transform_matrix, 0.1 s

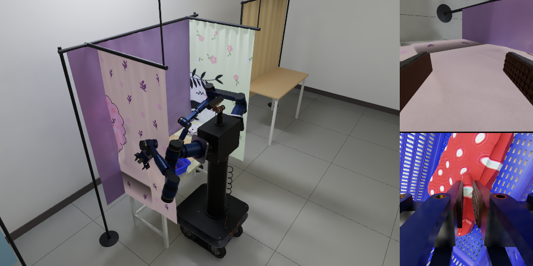R 362 96 81, 22 48 -85, 13 -88 -46, 9. L 331 450 260, 58 -1 -82, 82 2 58, 75. Camera -1039 1511 1625, 51 -66 -55, -79 -61 0
right matrix: 0.966 0.134 0.223 0.362 0.012 -0.879 0.476 0.096 0.260 -0.457 -0.851 0.081; gripper: 0.009
left matrix: -0.008 0.816 0.577 0.331 1.000 0.018 -0.012 0.450 -0.020 0.577 -0.816 0.260; gripper: 0.075

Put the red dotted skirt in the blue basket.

right matrix: 0.966 0.135 0.221 0.362 0.013 -0.879 0.477 0.089 0.258 -0.457 -0.851 0.077; gripper: 0.000
